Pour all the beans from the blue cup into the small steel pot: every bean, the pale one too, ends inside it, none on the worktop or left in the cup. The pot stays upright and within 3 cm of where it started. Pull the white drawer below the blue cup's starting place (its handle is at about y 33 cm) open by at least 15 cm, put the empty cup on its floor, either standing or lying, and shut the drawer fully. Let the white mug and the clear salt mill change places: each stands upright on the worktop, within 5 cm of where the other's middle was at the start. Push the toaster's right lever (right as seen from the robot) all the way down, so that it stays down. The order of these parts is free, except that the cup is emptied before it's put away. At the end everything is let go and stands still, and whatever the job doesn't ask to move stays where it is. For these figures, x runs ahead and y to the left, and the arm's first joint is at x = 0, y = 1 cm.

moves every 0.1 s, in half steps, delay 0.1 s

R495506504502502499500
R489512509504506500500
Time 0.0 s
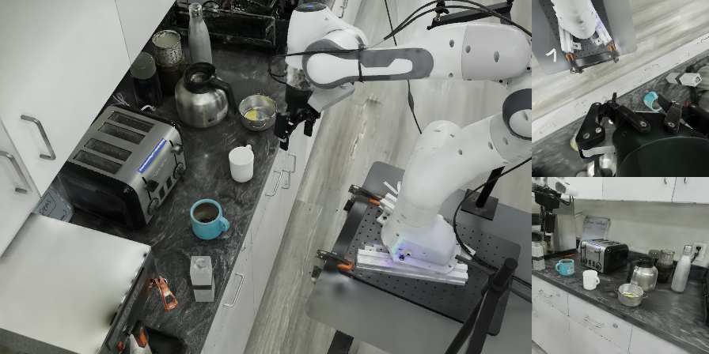C551 R521760484495596473434476429088e633681451

R468532526511516500500
R448552541516526497500
R426580560524540496500
R409600576530550493500
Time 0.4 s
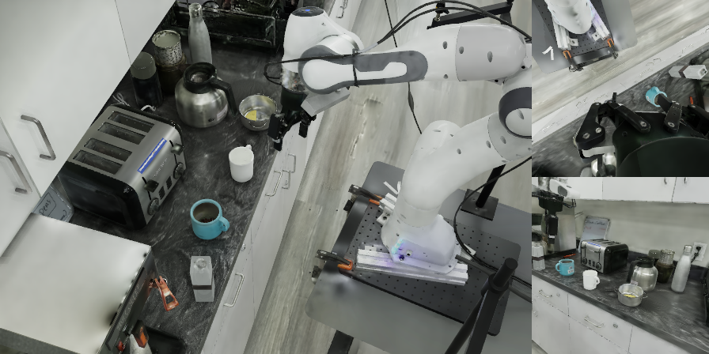C551 R517764487492597478429479433088e629679452

R399614587533556492500
R392620592535558491500
R391622593533558492500
R387618590532556492500
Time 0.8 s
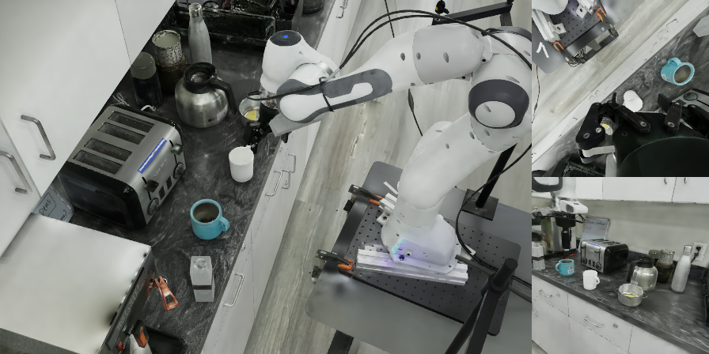C551 R503780499491600498413491452088e613675455

R393606579526548495500
R401596568523542496500
R424570552513530499500
R444550536507520501500
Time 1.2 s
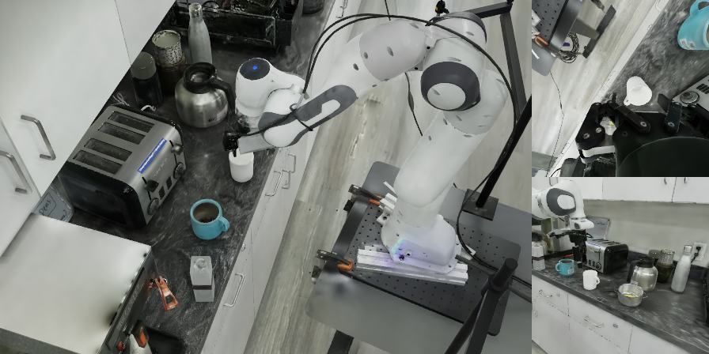C551 R491797509496599514404500473088e593674465

R462524524503512503500
R477506517503508503500
R483496512503506503500
R489492509505504502500
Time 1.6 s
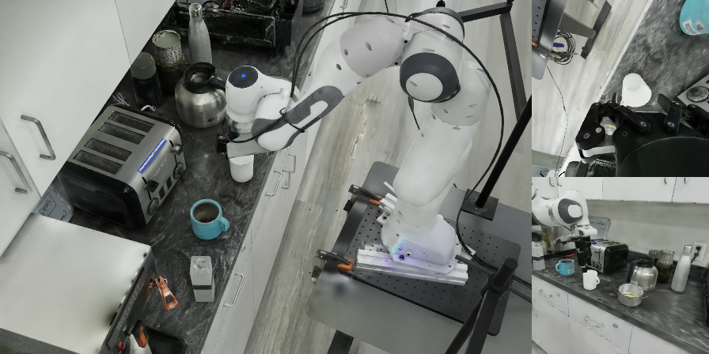C551 R486802512497599515402500479088e585676471

R491492509
R491494509
R493496508
R496498506
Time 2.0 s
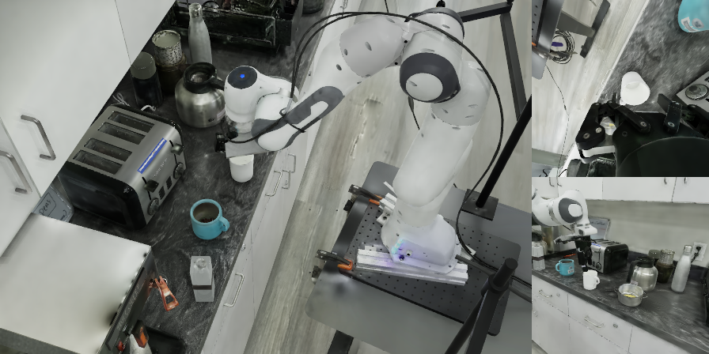C551 R486801513496598517402500480088e585676471

hold
hold
hold
hold
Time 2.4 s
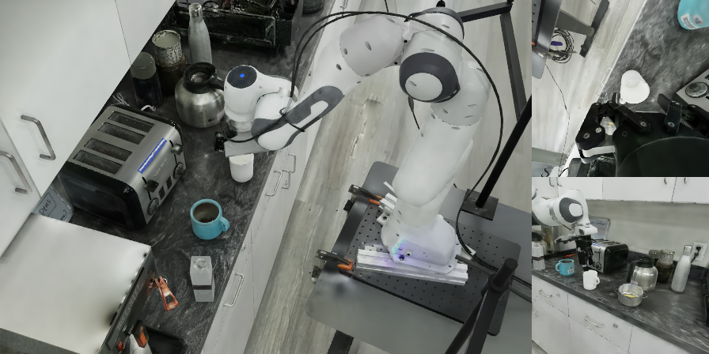C551 R485801513496598518402500480088e584676471

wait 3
R500508500
R501516502
R500538504
R499554507
R500564509
R502566510
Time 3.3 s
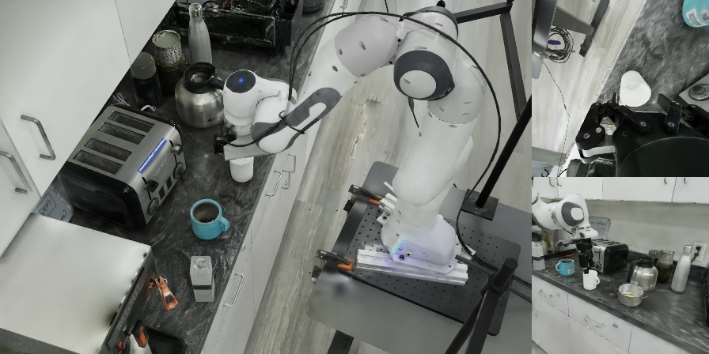C551 R485806514497598518402500480088e582677474

R502552510
R503538507
R502520505
R502508504
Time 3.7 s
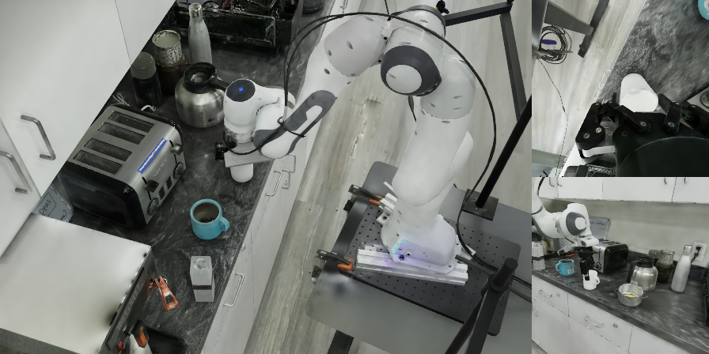C551 R485814515497598517402500480088e577679478

hold
R502498504
R503498503500500500460
R503498501500500500460
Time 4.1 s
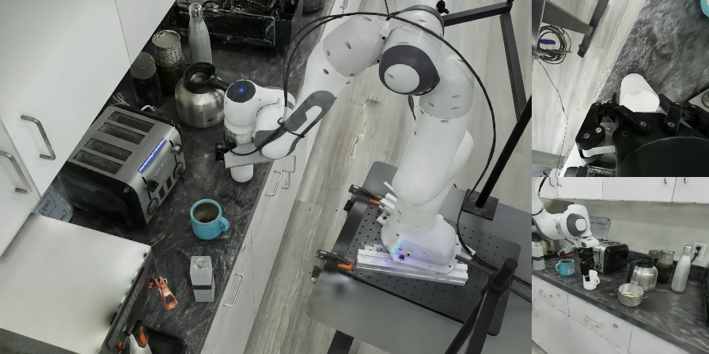C551 R485814515497598517402500480087e577679479

R502498499500500500460
R501498497500500500460
R502498495500498500460
R503498497500500500460
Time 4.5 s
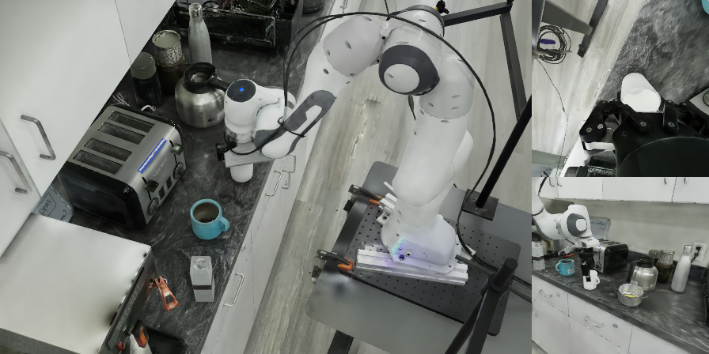C551 R485814516497598517402500481072e577679479

R503498497500500500460
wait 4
R504488498
R504480498
R499454492500498500490
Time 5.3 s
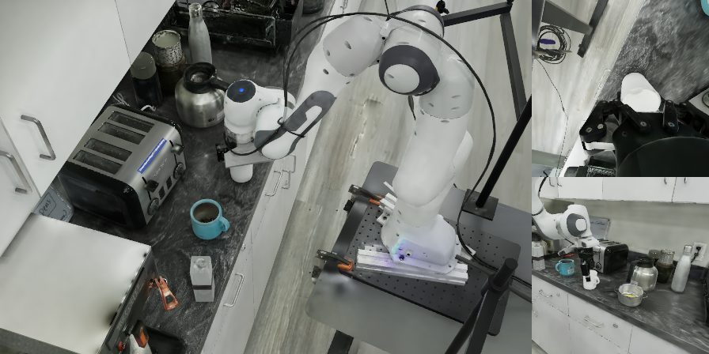C551 R485814515496598517402500480072e577679478

R495430485
R477424453499488498490
R459428424500482496490
R445456402500478496490
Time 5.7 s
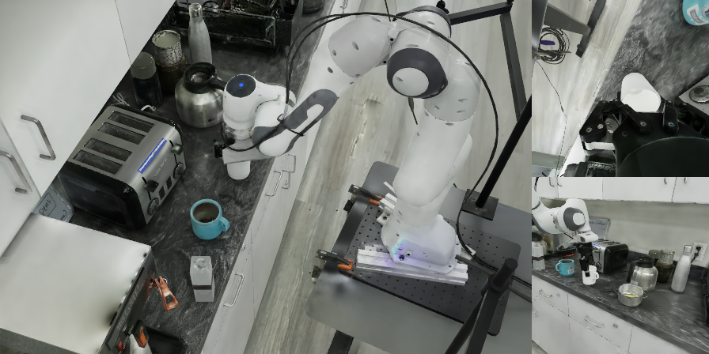C551 R482807512494598517402498479072e580678475

R437482394499478494490
R452516423498484495490
R464540455498492495490
R476550485498496495490
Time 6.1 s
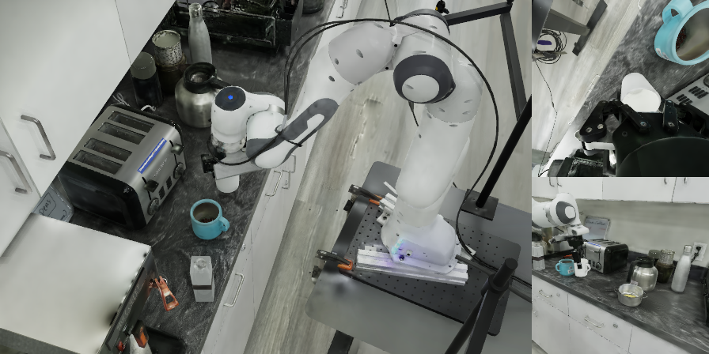C551 R475804497492598517405498468072e579677472

R478550501
R476540506
R477532508
R477522508
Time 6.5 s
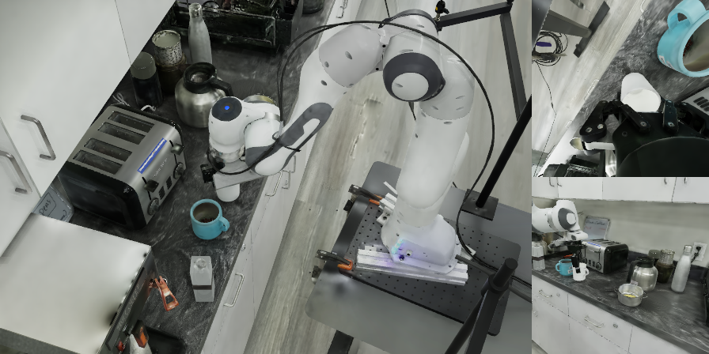C551 R475811495495599516406500467072e575679474

R477516508
R478510505
R478504505
R478502505
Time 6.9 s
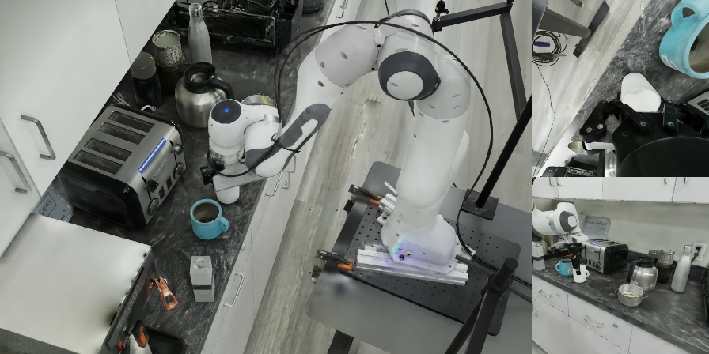C551 R475813495495599516406500467072e573680476

R480502505
R480502505
R484504503
R488504503
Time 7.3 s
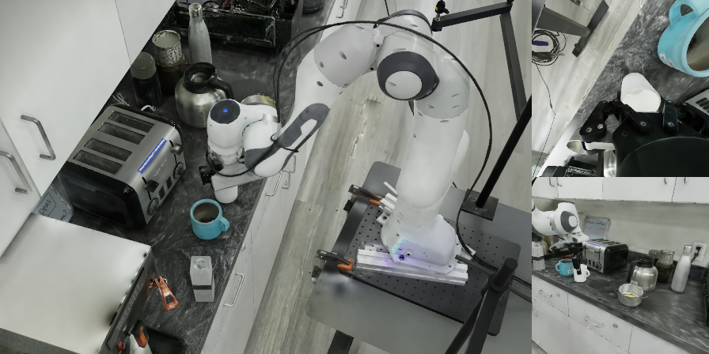C551 R474813496494599516406500467072e573680476

R495502502
hold
hold
R503498501
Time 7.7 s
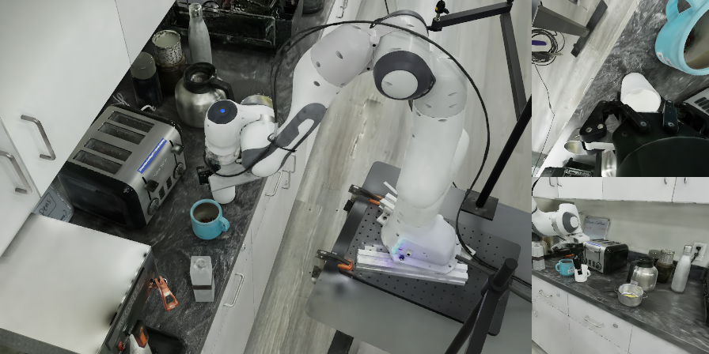C551 R472814496494599516406500467072e571681477

R503498501
R503498501
R503498501
R503498501
R503498501
R503498501
R503498501
R503498501
R503498501
R503498501
R503498501
R503498501
R503498501
R503498501
R503498501502500499517
R503498501502500499517
R503498501502500499517
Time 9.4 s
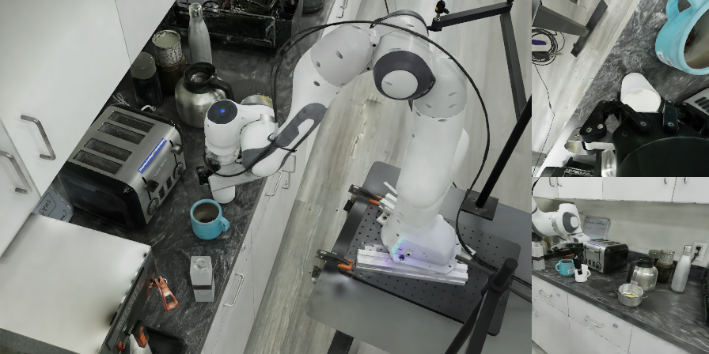C551 R472814496494599516406500467075e571681477

R504500500500500500510
R505502498
R505506498
R505506498
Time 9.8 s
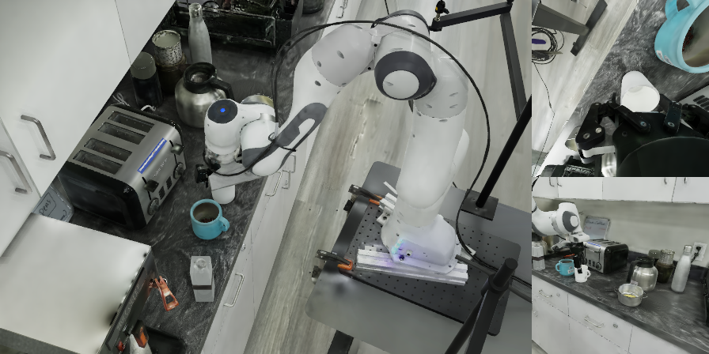C551 R472813496494598517406500467089e572681477

R505506498
R504506498
R501504497
hold
hold
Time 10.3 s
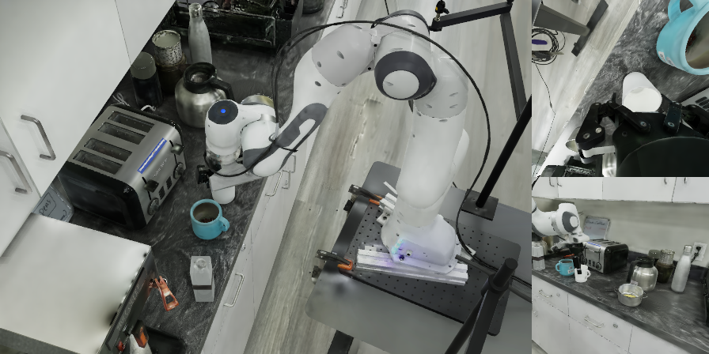C551 R473813496494598517406500467089e572680476

R498492496
R500482496
R500456491
R503430488
R502408510502488499500
R499396538503476501500
R492396580506458504500
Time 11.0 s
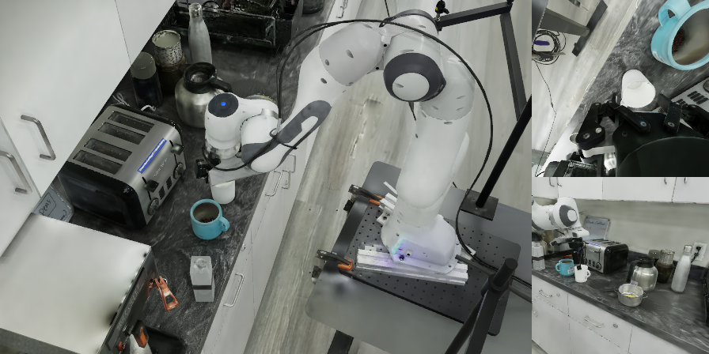C551 R472805496493598517406499467089e576678474

R486404614507446506500
R471414612509438505460
R455420595508432507460
R425424543509430509460
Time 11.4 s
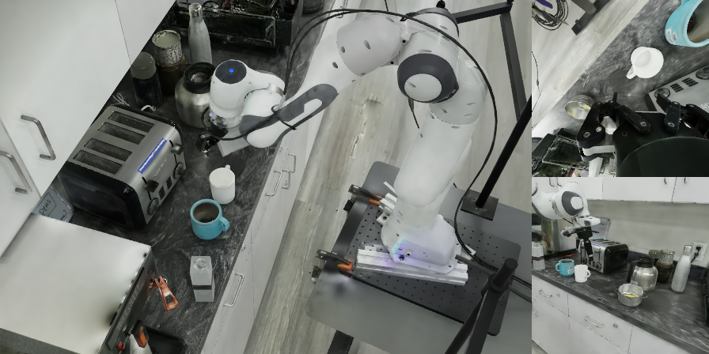C551 R471791512487597519417499445081e583676471

R404424501508428512460
R387434459508430512460
R376444433508432512460
R381480435504444509460
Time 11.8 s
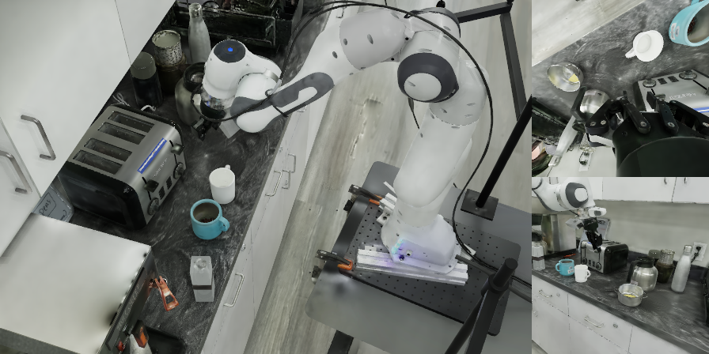C551 R461779513476595518439500421044e583676472

R388512447501454508461
R413532473501470506470
R431538494500480504479
R450528505500486504488
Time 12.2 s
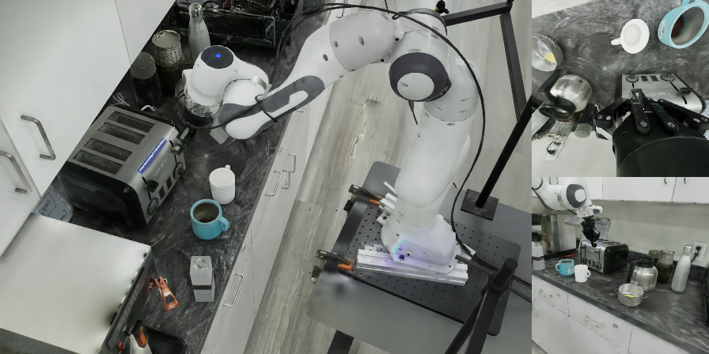C551 R450779505471594515455500411008e578678473

R460512505502490504500
R468502506502492504500
R471498504502492504500
R475498503502492504500
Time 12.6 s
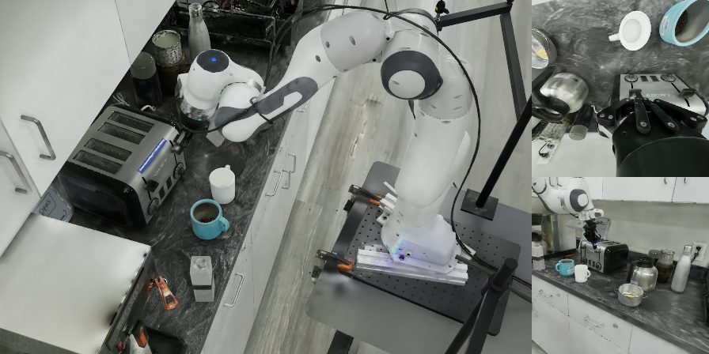C551 R447782505470595514457500410000e575679476

R475500503502492504500
R479500503501494502500
R484502503
R490502502
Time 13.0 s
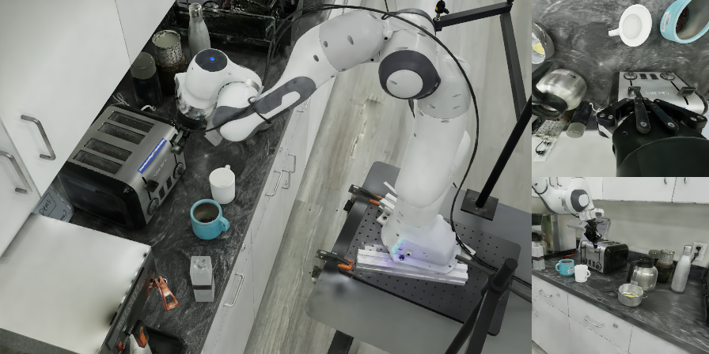C551 R445781505469594514459500409000e574680476

R496500502
hold
hold
hold
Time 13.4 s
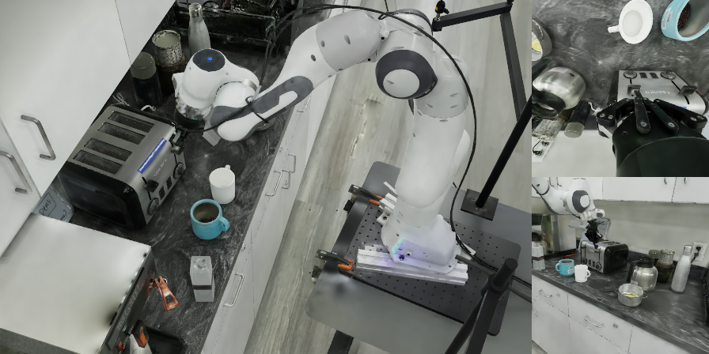C551 R444782505469594514460500408000e573680477

R504498500
R504498500
R504498500
R504498500
R504498500
R504498498
R504498498
R504498498
R504498498
R504500500
R504500500
R504502500
R504502500
R503508501
R501514502
R496530502
R491544504
R487558501
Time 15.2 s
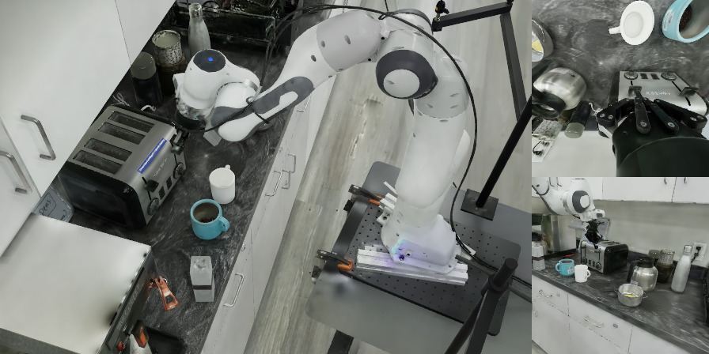C551 R445783506470594514460501408000e573680477

R485566500
R485568500
R486568498
R486562498
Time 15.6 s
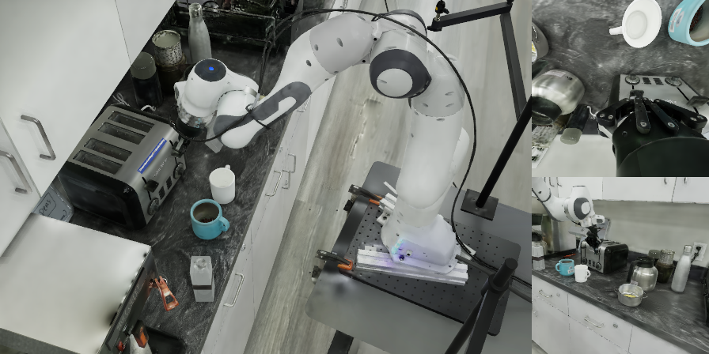C551 R445790506470594514462502408000e570682479

R486558498
R486550498
R487546499
R487542499
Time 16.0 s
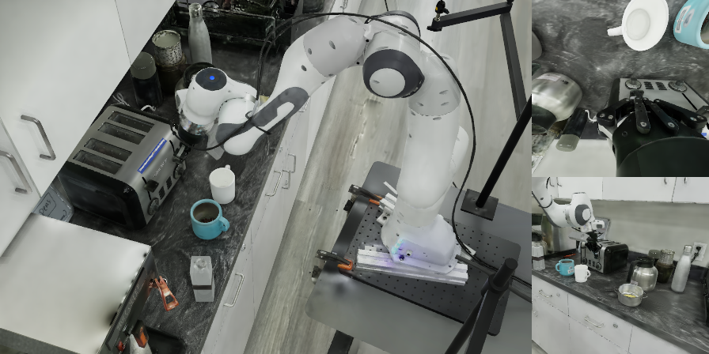C551 R445796506470594514462502408000e567683480

R486546498
R486552498496504502500
R486558498496504502500
R486560498495504502500
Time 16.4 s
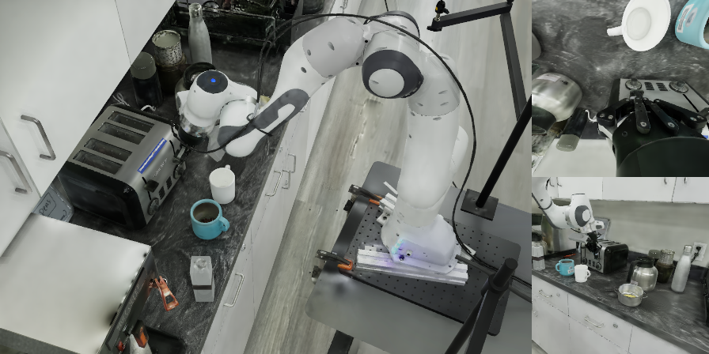C551 R445797506469594515461502408000e567683480

R486558498495504502500
R486552498494504501500
R486540498
R484528498
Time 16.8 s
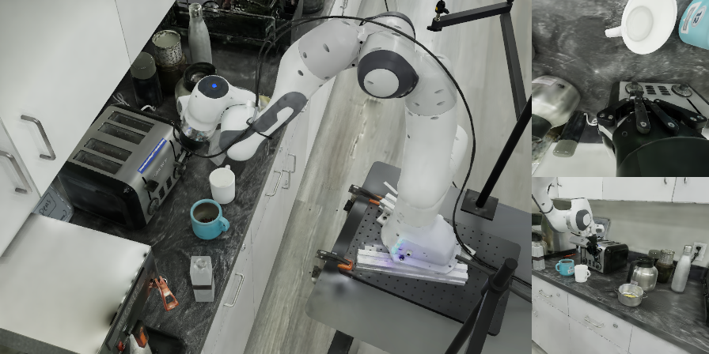C551 R445801506469594515461502408000e565684481

R484528498
R484528498
R484528498
R484528498
R484528498
R486518498
R486508498
R489480496
R492452497
R505420482
R524396471497500497500
R543388435498494495500
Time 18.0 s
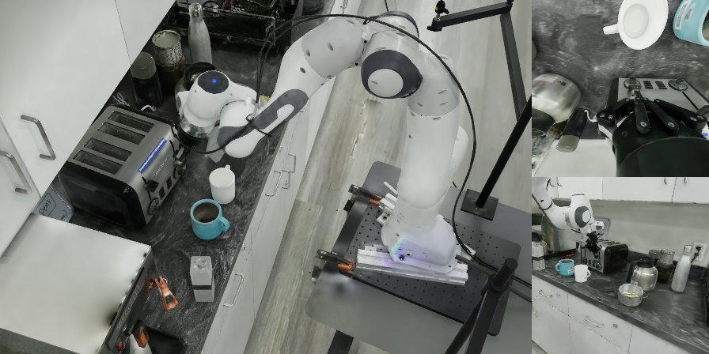C551 R444795505467594514460500408000e568683479

R558390404499490492500
R567418367498484490500
R572442343499480487500
R568470329498478486540
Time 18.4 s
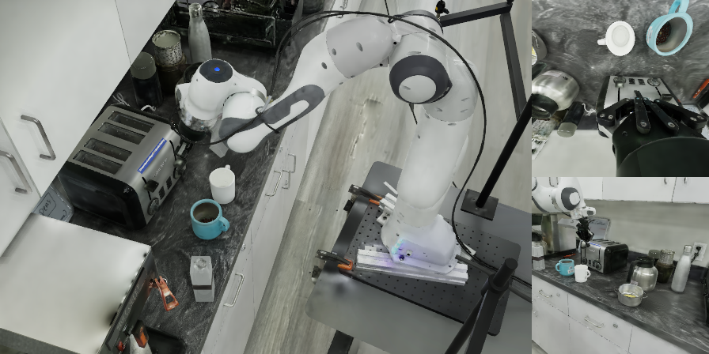C551 R449779491468594512465500406000e579678471

R563488323498478486540
R556498323496478486540
R551502326496478486540
R546504326495480485540
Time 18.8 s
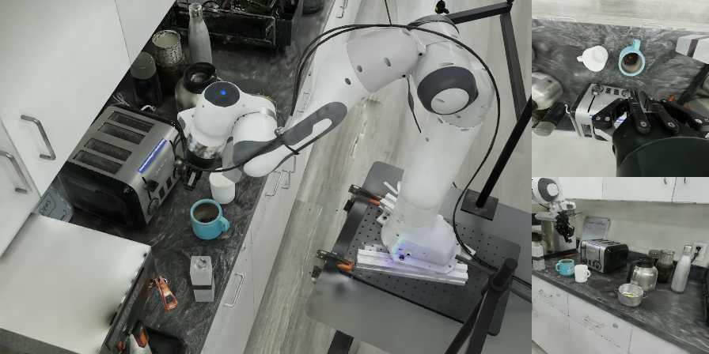C551 R457776463472596508478502402025e587675462

R544504325495480485540
R540506326495482485540
R534508327494484487540
R524518349494486487534
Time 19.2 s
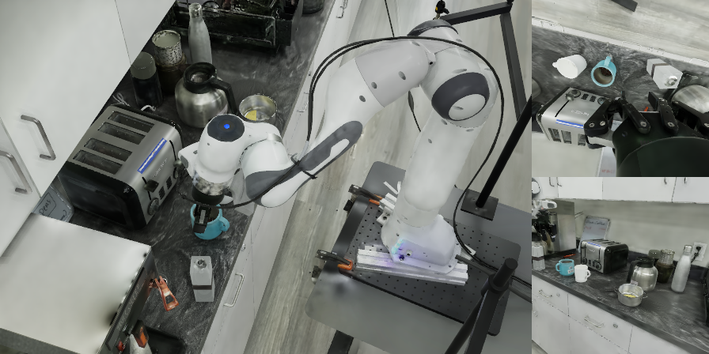C551 R464778436477597504492502400059e588675458

R513530369494490487525
R499536415495494489517
R486538449496498491508
R480526474495502494500
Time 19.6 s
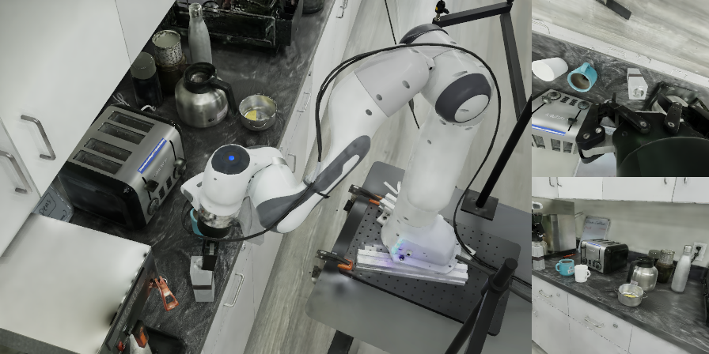C551 R469781418480598502500502400089e586676457

R479514483496504495500
R480504485497504497500
R483500486
R483498488
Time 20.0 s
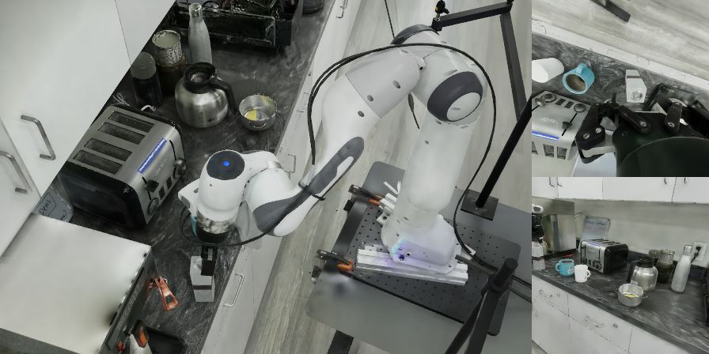C551 R468784417482598501500501400089e583676458

R485500487
R488502488
R492502493
R497502497
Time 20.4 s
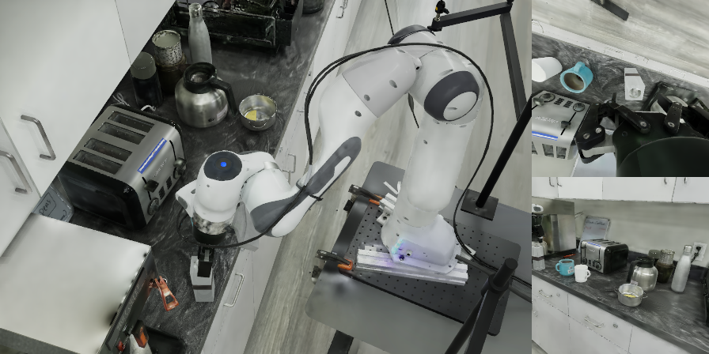C551 R466783416482598500499500400089e581677458

hold
R502498504
R503498503
R503498503
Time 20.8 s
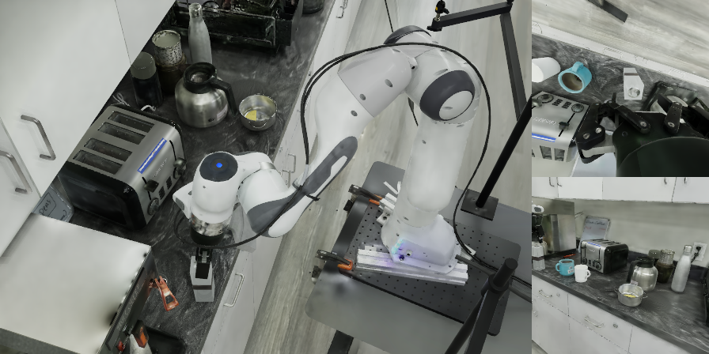C551 R466784415483599500498500400089e580677459

R503498503
R503498503
R503498503
R503498503
R503498503
R503498503
R503498503
R503498503
R503500503
hold
R503502503
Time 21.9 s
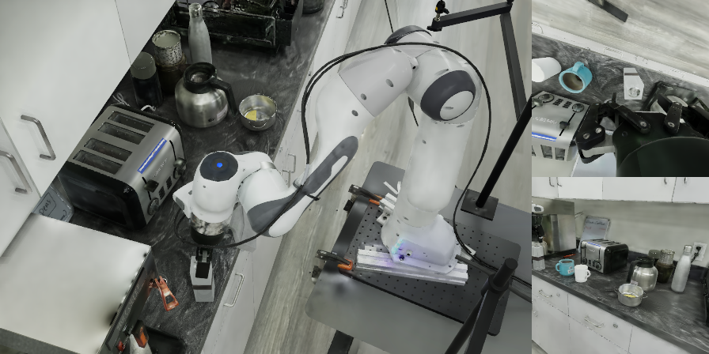C551 R466783415483599500498500400089e580677459

R503502503
hold
hold
hold
hold
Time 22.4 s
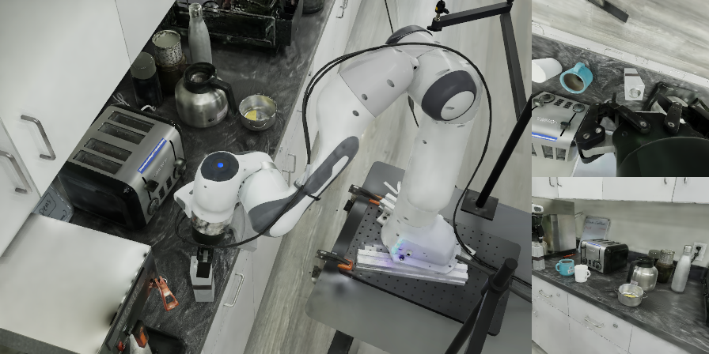C551 R466783416483599501498500400089e581677459

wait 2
R496510500498500501493
R493522499498500501493
R488544499
R481566497
R475578494
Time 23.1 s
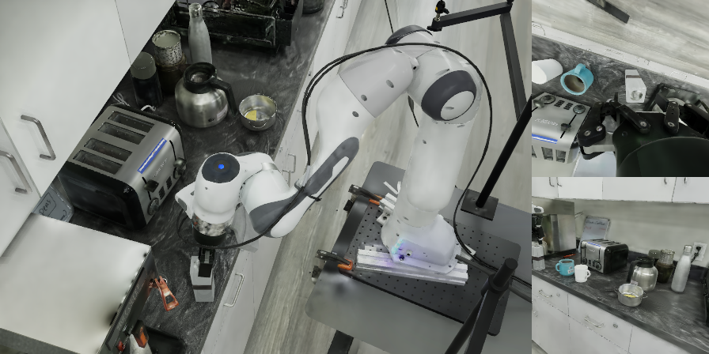C551 R467786417483599502499501400082e580677459

R472582491
R475568487
R478552486
R482534484
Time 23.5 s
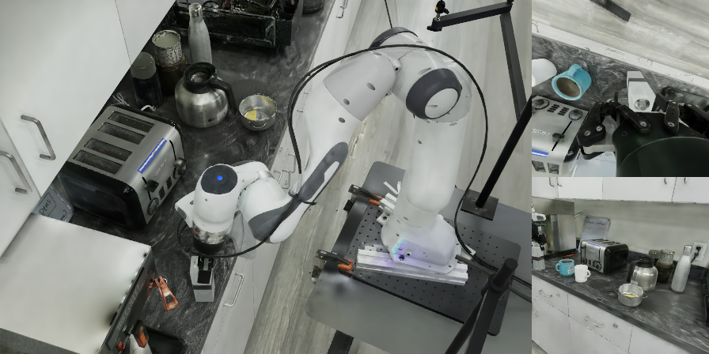C551 R466795418484599502499501400082e574679461

R484520483
R484512485497500503460
R484508485497500503460
R484508485497500503460
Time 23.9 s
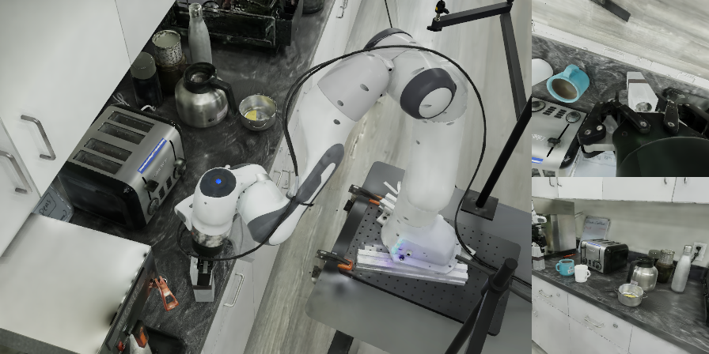C551 R465798418484599501499501400074e572680462

R488510488498500501460
R490508492498500501460
R491504495498500501460
R494502496498500501460
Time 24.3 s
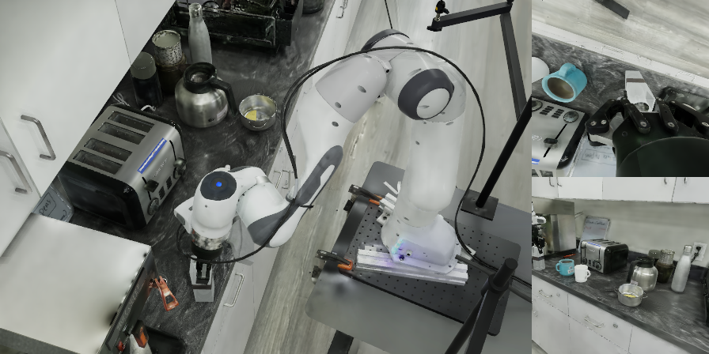C551 R464798416482598501499500400047e571680462

R497502497499500498460
R497502499499500498460
hold
hold
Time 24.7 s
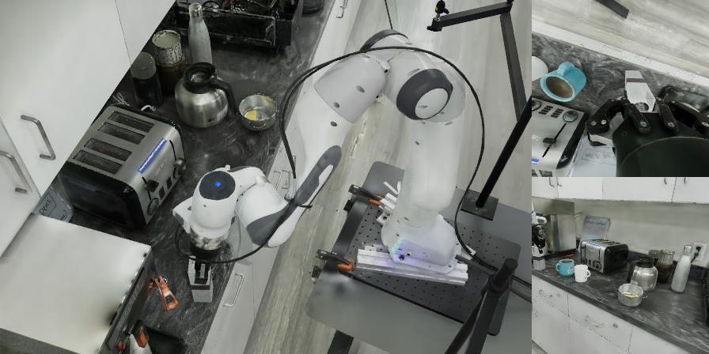C551 R463798416482598500499500400046e570681462

hold
R504502500
R504494500
R504486500
R504452500
R504420500
R504370500
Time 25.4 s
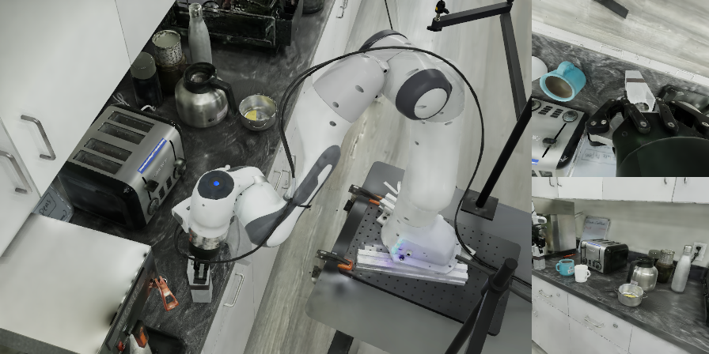C551 R463798416483598500498499400046e571681462

R509330505
R516306521503494501490
R523298536503492503490
R534316570503490503490
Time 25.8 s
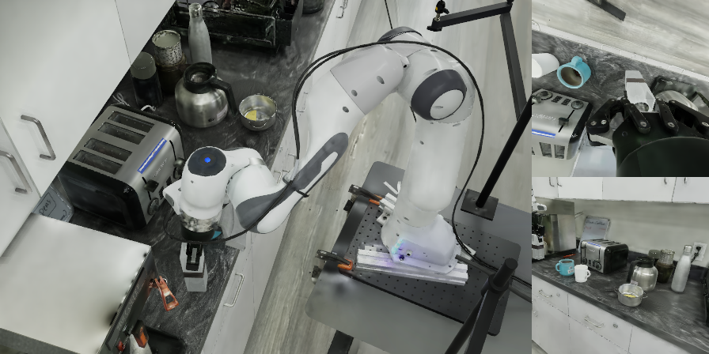C551 R461778416483599499497498400046e578678460

R541336596503488501490
R548376630503484501490
R552406650502480499490
R556442663502478499490
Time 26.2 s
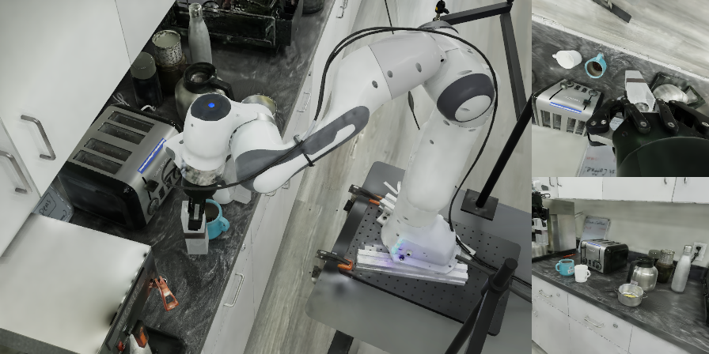C551 R463756430483598499501499400046e591675458

R563468669502478499490
R567484667501478502490
R568488665501478502490
R569486662499478503490
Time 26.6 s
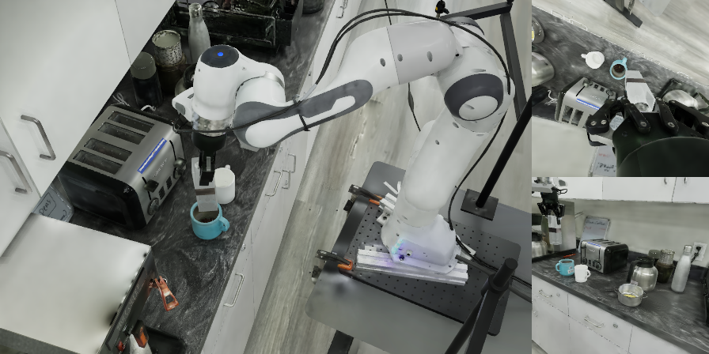C551 R468752457484599499510500401046e598674459

R568484660499476503490
R567486658499476503490
R565490655499476503490
R561510646497476503490
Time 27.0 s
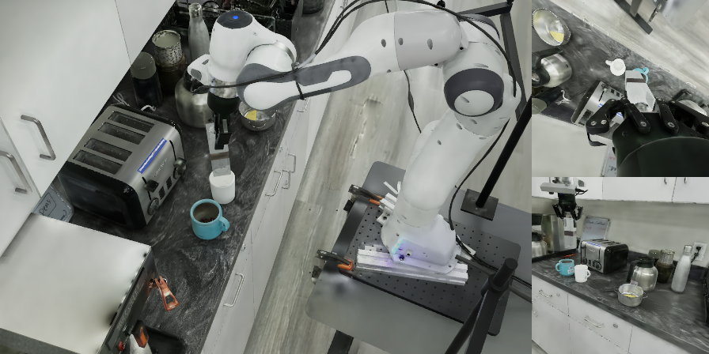C551 R474752485484599498519501402046e601674461

R556528639497478503490
R547566615497480503490
R534596594498482505490
R517626562497486508490
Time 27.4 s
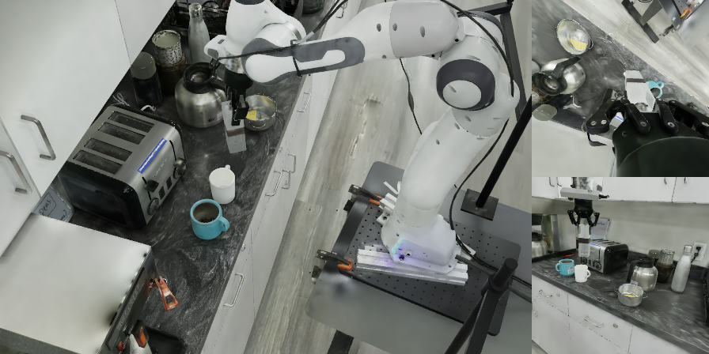C551 R483759508486599496527500404046e600674464

R508644538497488508490
R505638515499492507490
R502626504499494507490
R499594498500496509490
